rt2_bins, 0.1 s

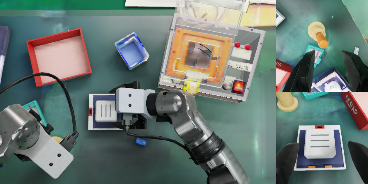R 253 29 66, 1 83 -56, 100 -1 -1, 67. L 165 174 160, -21 4 -98, -76 63 19, 37. Camera 169 -15 859, 15 -2 -99, -1 -100 1

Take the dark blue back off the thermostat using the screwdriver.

0 128 128 128 128 128 128 48 129 128 130 127 127 130 143
